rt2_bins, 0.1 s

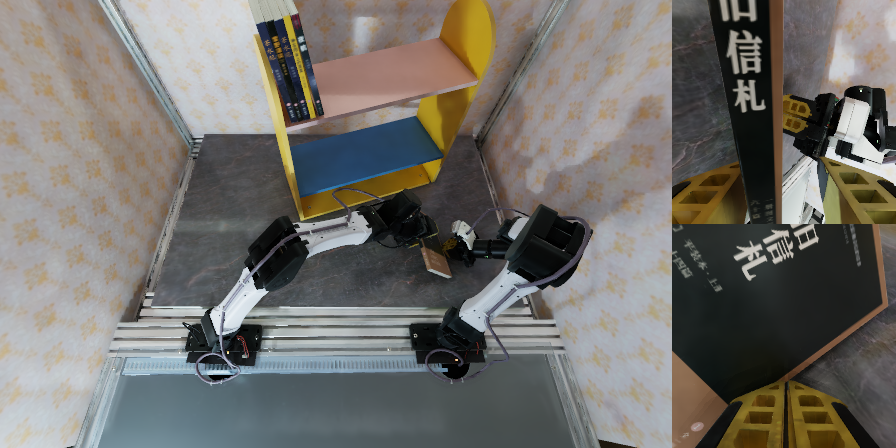R 265 -352 13, 33 70 -64, 88 -47 -6, 0. L 264 -265 103, 9 -79 -61, 11 -60 79, 43. Camera -112 1 854, 48 0 -87, -1 -100 0

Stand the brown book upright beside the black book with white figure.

0 131 123 135 127 124 127 255 128 130 124 134 128 128 152
